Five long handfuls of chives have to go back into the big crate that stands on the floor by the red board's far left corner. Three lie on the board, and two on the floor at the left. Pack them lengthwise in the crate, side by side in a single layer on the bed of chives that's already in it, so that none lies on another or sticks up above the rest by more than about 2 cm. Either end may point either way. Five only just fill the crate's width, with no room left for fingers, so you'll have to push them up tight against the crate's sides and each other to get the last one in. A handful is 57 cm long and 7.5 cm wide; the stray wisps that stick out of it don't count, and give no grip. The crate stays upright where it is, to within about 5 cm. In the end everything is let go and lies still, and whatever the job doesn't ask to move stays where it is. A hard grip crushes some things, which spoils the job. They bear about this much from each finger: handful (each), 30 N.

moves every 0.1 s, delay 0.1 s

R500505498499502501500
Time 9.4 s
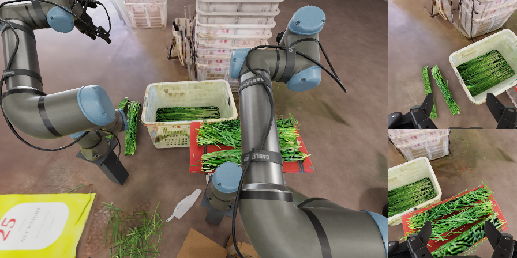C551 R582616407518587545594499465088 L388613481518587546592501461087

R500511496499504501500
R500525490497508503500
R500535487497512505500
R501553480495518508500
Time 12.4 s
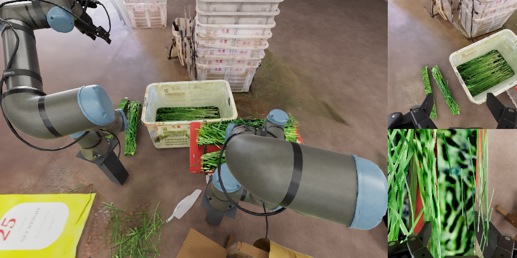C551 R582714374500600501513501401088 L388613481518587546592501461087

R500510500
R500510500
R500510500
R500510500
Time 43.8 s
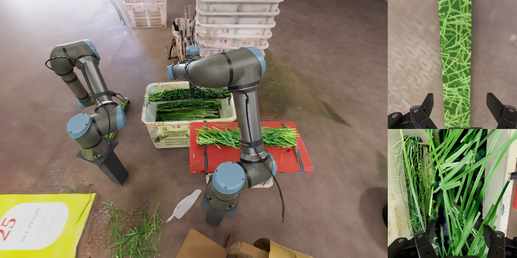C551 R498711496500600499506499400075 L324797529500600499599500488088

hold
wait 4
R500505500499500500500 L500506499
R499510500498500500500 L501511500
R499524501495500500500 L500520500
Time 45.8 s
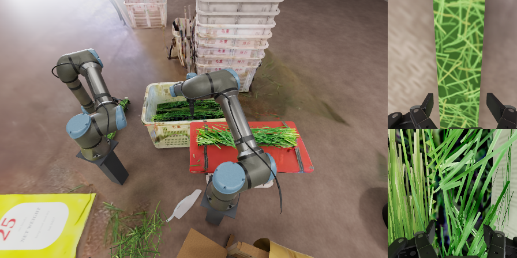C551 R498770497501594465506465406075 L324814529500600499599500488088

R499532499 L500502500501500499482
R499524496 L501500501501500500483
R499520494
R499512492
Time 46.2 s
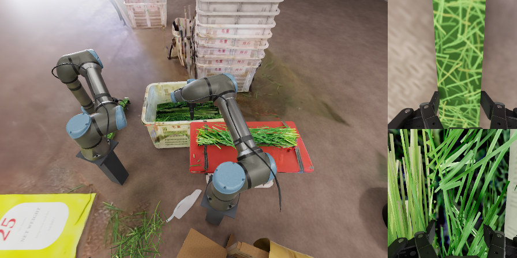C551 R498781496501594465506465406075 L324814529500600500599500488070

R500509490
R499504493
R498500498
R498498499
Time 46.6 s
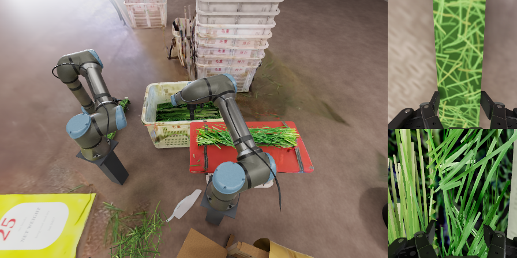C551 R498785494501594465506465406075 L324814529500600500599500488070

R498498499
R498498499
R498498500
R499498501
hold
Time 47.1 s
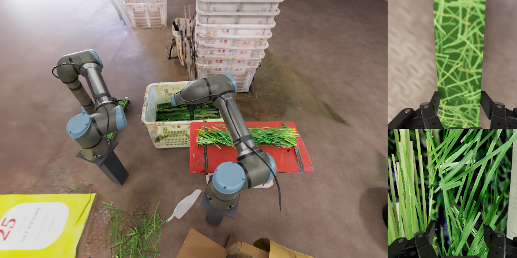C551 R498785493501594465506465407075 L324814529500600500599500488070

hold
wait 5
R500500500500500500512 L500496500
R500500500500500500512 L500492500
R500500500500500500512 L499479500
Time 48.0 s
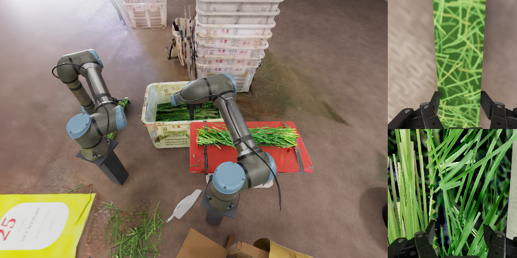C551 R498784493501594465506465406081 L324814528500600500599500488070

L498469501
R500496499 L498455501
R500491499 L498449501
R500483499 L498444502
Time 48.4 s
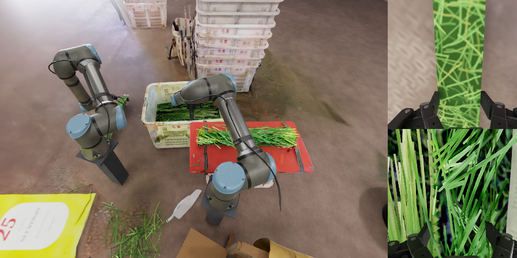C551 R498783494501594465506465406087 L325803528500600499599500488070

R500480499 L498444502
R501475499 L499450501
R501473499 L499456501
R501463499 L499470500
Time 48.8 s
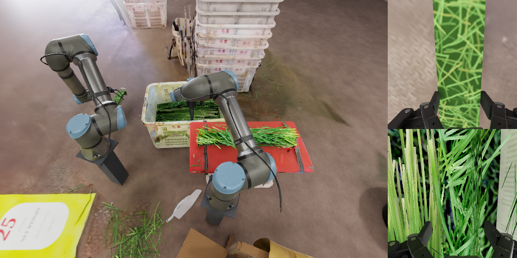C551 R498775494501594465506465406087 L324784528500600499599500488070

R501455500501500500500 L499479501
R501444502504500500500 L499491500
R501440504507500500500 L498495501
R501435506509501500500 L499498501
